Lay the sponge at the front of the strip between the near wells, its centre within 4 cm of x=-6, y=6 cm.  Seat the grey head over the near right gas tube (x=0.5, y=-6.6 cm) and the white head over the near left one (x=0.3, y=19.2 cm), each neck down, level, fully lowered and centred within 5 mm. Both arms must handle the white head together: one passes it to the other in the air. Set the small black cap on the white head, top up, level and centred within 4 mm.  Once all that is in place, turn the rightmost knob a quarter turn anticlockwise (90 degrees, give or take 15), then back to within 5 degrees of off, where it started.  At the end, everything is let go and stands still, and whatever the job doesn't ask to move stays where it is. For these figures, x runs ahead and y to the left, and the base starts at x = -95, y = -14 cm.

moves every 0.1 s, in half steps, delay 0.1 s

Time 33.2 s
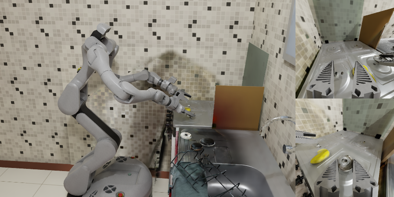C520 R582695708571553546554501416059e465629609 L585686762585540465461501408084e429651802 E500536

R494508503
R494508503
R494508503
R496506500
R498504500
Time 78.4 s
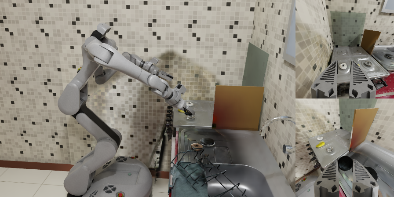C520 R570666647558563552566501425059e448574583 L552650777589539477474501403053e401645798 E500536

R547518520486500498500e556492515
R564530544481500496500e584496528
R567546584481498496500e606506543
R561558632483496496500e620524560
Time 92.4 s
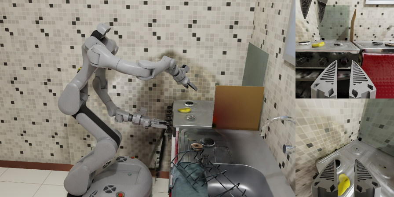C520 R588661750557562554568501427076e496607637 L538714699598517489489501401053e418658772 E500536

L502502502
hold
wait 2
L500500500500500500495
L500500500500500500495
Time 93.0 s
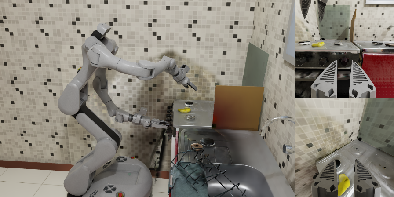C520 R588661750557562554568501427076e496607637 L538714699598517489489501401052e418658772 E500536

L500500500500500500494
L500500500500500500494
L500500500500500500494
L500500500500500500494
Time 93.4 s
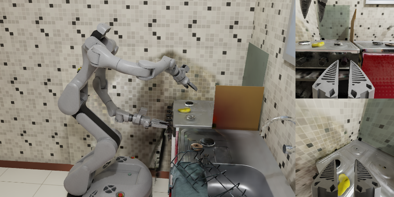C520 R588661750557562554568501427076e496607637 L538714699598517489489501401041e418658772 E500536

L500500500500500500494
L500500500500500500494
L500500500500500500494
L500500500500500500494
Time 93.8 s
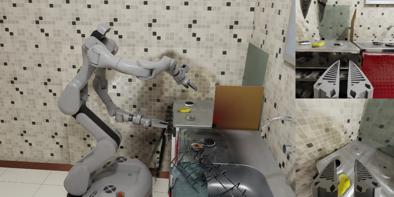C520 R588661750557562554568501427076e496607637 L538714699598517489489501401031e418658772 E500536

L500500500500500500494
L500500500500500500494
L500500498500500500494
L500500498500500500494
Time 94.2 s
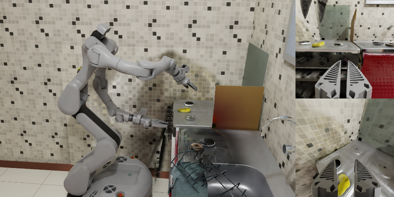C520 R588661750557562554568501427076e496607637 L538714700598517489489501401023e418658772 E500536

L500500498500500500495
L500500498500500500495
L500500496492500501507
L500500496484500502500
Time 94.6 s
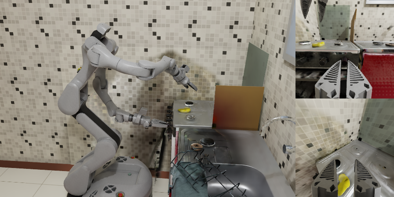C520 R588661750557562554568501427076e496607637 L538714700598517489489500401023e418658772 E500536

L500500496472502501500
L500500496464502502500
L500500496462502503500
L500500496462500505500
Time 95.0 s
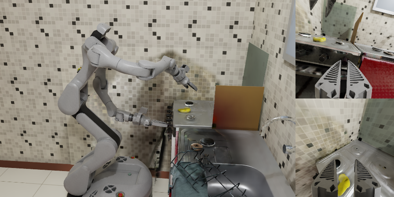C520 R588661750557562554568501427076e496607637 L538714700598516486490478403023e418658773 E500536

L500500496462500505500
L500500496462502505500
L500500496462502503500
L500500496462500503500
